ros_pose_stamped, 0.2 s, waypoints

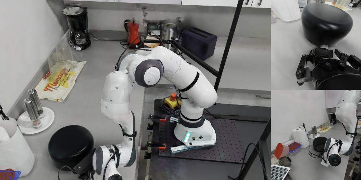R 511 229 26, 55 -55 -63, -61 -78 15, 88. Camera 202 880 1108, 7 -76 -64, -100 -10 0
pose: {position: {x: 0.5110, y: 0.2292, z: 0.0260}, orientation: {x: 0.861, y: -0.266, z: 0.381, w: 0.204}}
gripper: {position: 0.0882}

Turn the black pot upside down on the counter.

pose: {position: {x: 0.4999, y: 0.2387, z: 0.0922}, orientation: {x: 0.859, y: -0.262, z: 0.388, w: 0.207}}
